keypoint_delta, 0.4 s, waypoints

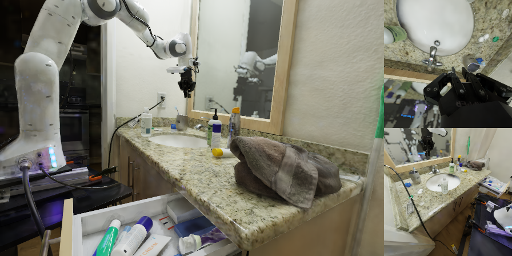R -30 -34 1184, 11 97 20, -73 -6 68, 27. Camera 208, 1 14 99, 100 -6 0

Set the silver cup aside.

R470503565518496504496504489
